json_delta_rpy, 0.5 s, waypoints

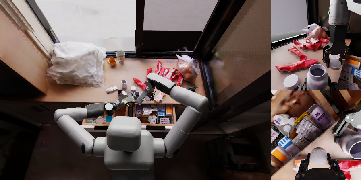R 405 -131 226, 0 0 -100, 68 74 0, 48. L 422 -37 213, 56 -79 -26, -82 -58 0, 58. Camera -86 -36 1298, 46 1 -89, 2 -100 0

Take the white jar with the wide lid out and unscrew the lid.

{"right": {"position": {"x": 14.5, "y": 8.7, "z": -26.4}, "rotation": {"roll": 0.0, "pitch": 0.0, "yaw": -2.5}, "grip": 0.05}, "left": {"position": {"x": -0.4, "y": -0.5, "z": 0.0}, "grip": 0.24}}
